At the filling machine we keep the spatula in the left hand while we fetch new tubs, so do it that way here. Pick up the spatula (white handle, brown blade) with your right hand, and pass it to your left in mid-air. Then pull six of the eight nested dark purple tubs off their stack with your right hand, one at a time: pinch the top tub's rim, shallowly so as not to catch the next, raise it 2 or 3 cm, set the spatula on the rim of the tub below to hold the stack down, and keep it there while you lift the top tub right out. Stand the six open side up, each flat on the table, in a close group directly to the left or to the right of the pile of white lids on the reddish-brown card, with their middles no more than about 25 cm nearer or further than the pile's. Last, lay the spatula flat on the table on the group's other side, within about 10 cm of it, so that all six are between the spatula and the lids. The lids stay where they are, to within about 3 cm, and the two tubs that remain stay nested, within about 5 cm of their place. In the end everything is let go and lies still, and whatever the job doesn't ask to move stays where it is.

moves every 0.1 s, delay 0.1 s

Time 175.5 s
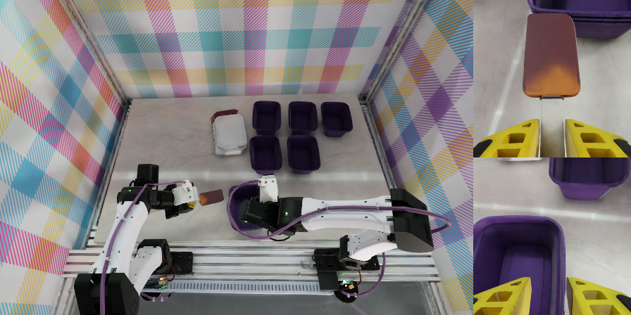C559 R509704331484573567598508516026 L454708333560576525522514404016

R516494501506508493500
R518491506506507494500
R516488508506507495500
R516487508507506495500
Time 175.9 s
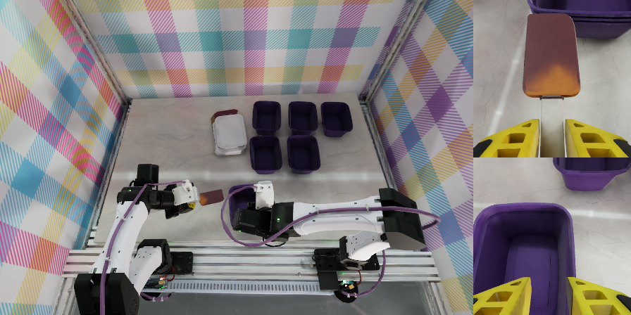C559 R509706329486573567599506513026 L454708333560576525522514404016

R515487508507506495500
R515487508507505495500
R513489507506504495500
R512493505504503495500
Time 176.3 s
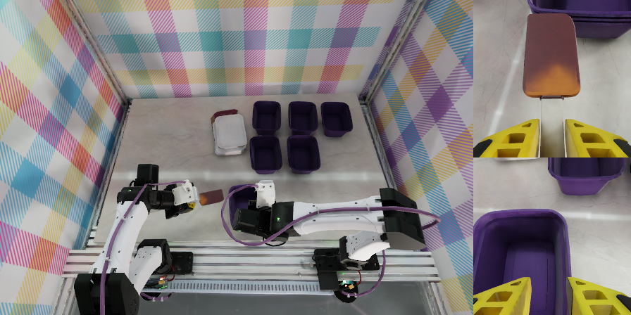C559 R510704330489571570599505510026 L454708333560576525522514404016

R510496503503502495500
R507498502501501497500
R504500501
hold
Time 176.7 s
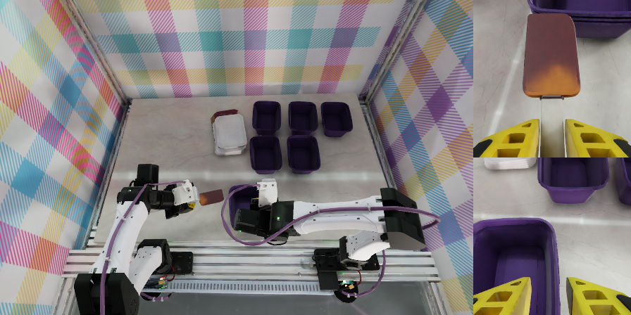C559 R513703331493569572600501508026 L454708333560576525522514404016

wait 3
R496507500500500502500 L499501500499500501490
R493514501500500505500 L500502500
R497526500500500503500 L500504499497500501490
R501538499 L500506499495500501490
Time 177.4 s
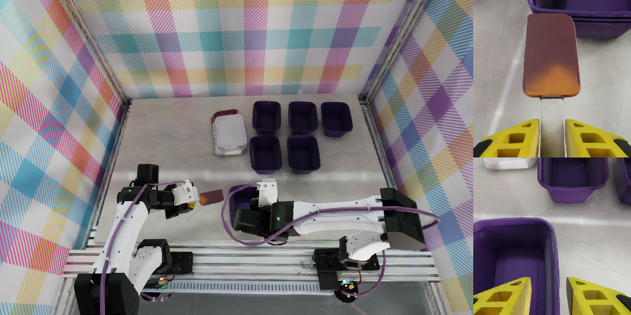C559 R513704331492569572600502508026 L454708333560576525522514404016

R503538499500500499500 L500508498494501501490
R501533499 L501509498493501501490
R498522500500500501500 L501508497494501501490
R497516500 L501506498495501501490
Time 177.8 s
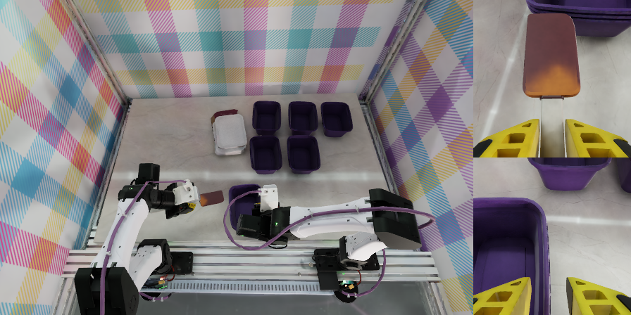C559 R515713331495570571600499509026 L454710333560577520521509403016

R497511500 L500504498496501501490
R499510500 L500505498496501501490
R500510499500500500493 L500504498497501501490
R500510499499500500493 L500502498
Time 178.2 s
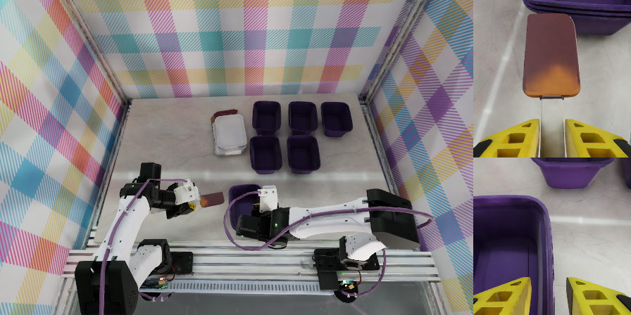C559 R514714331493569572600501509023 L454711333560578519521507403016

R501510499 L500502499
R501508499 L500502499
R500505499 L500502499
R498502500
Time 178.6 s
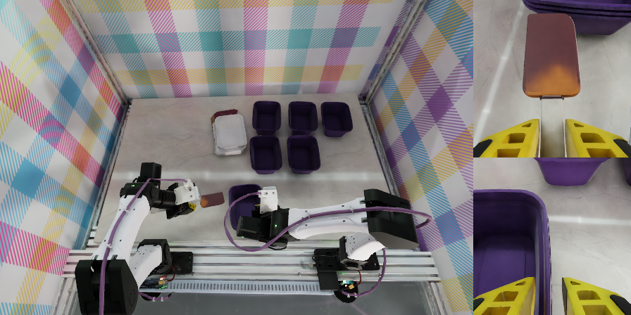C559 R514716331494570572600500509019 L454712332560578518521506402016

hold
hold
hold
hold
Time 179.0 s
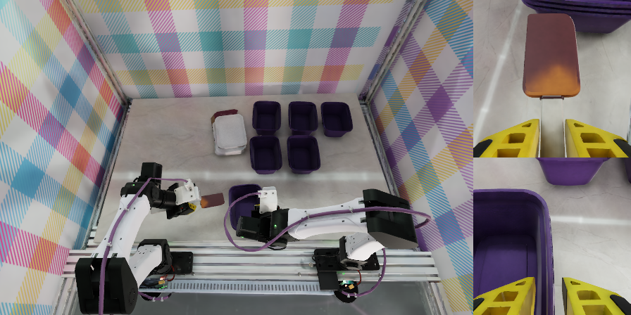C559 R514716331493569572600501509019 L454712332560578517521506402016

hold
R501501499500500500481
R500501499500500500481 L500498501
R501501499500500500493 L500498501
R501501499500500499495 L500498501
